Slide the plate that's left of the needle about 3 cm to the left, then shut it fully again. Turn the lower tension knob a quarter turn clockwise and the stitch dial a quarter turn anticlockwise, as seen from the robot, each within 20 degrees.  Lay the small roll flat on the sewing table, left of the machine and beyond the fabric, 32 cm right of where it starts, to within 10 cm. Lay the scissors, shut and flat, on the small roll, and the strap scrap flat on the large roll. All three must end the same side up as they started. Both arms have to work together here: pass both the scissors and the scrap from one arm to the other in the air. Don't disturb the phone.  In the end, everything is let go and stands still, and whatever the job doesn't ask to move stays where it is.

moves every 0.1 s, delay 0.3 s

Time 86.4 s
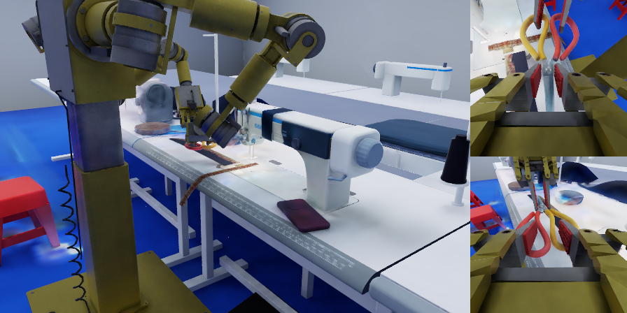C519 R474597579491546589599499510035e535504489 L468600598520577439405500469022e384567662

R503479483500500500465
R504478480500500500465
R504488488500501500476
R502497497e499495501
Re499497505
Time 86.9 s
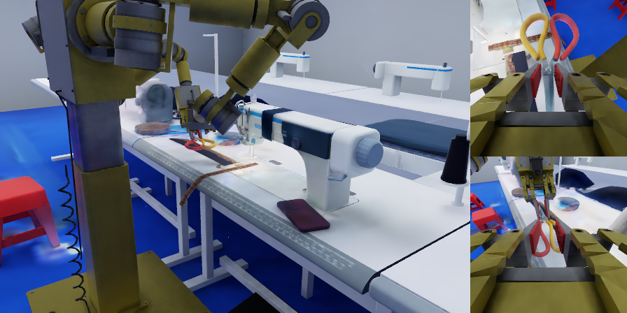C519 R474586574491545589599500510014e536495483 L468600598520577439405500469022e384567662

hold
hold
hold
L504500507500496500490e497502500
L514502526500486500490e490506501
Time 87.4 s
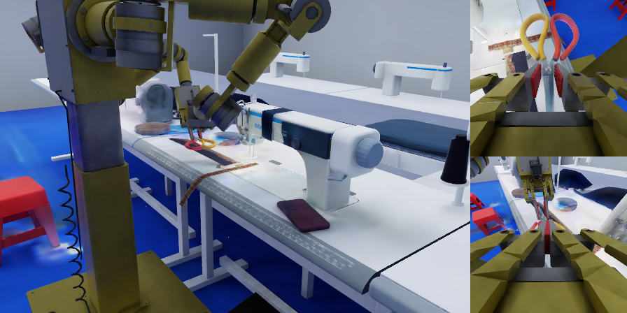C519 R475584572492545589600499510000e536492480 L468600598520577439405500469022e384568662

L523503551501474501490e481511501
L526504576501465501490e475513501
L522503592500460500490e470515501
L512502600500458500490e469514500
L501500594500462499490e472512500
L495498579500470498490e476509500
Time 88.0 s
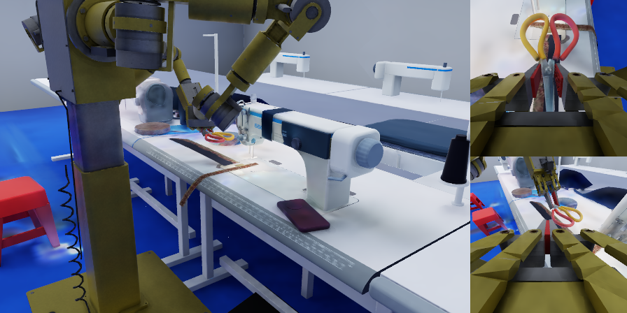C519 R475584572492545589600499510000e536492480 L478601623543577454427500431022e377572662

L493498549500482499490e486505500
L496499518500493500490e495502500
L500500503
hold
hold
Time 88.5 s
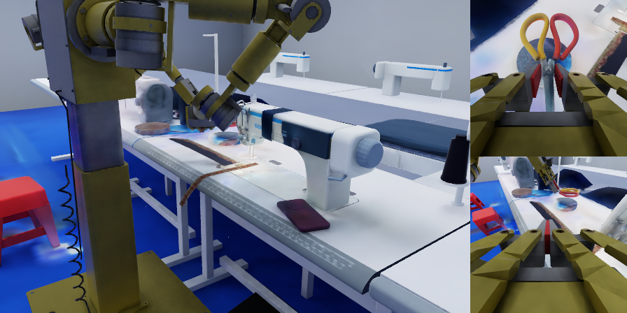C519 R475584572492545589600499510000e536492480 L479600662562577483473500404022e365577662

hold
L506510501e499501498
L518531502e500502495
L519536502e500502494
L507519501e500501497
L501504500
hold
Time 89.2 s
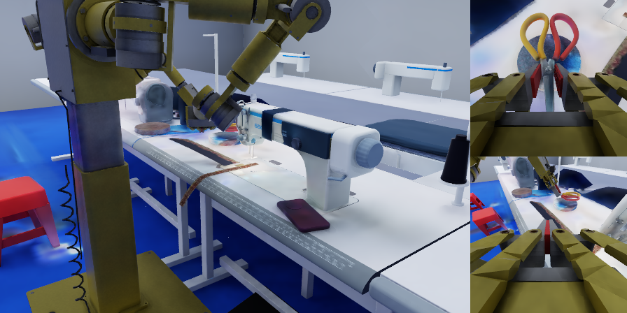C519 R475584572492545589600499510000e536492480 L484608664562577484474500403022e365577662

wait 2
L500501500
hold
L500502500
L500503500
L500503500
L500503500
L500503500
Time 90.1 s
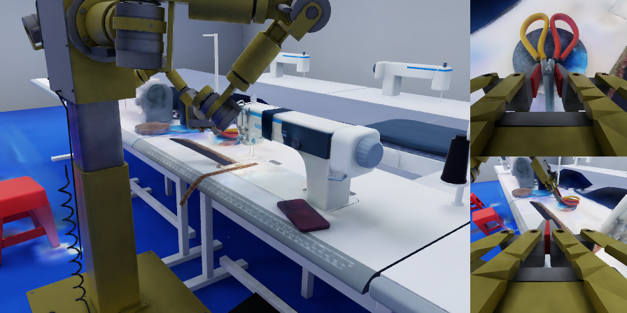C519 R475584572492545589600499510000e536492480 L485611664562577484474500403021e365577661

L500502500
L500503500
L500503500
L500500500
hold
